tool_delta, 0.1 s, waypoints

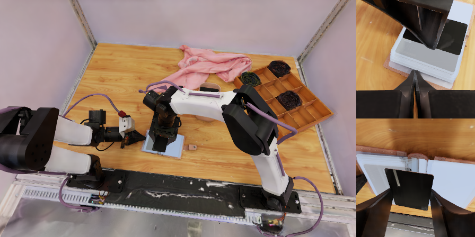R -67 689 304, -17 99 4, 97 17 -17, 52. L -142 693 315, 93 33 18, 18 2 -98, 0. Camera 714, 0 86 50, 100 0 0

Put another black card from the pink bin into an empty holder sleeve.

R500501498500501500495 L491503498501496496500
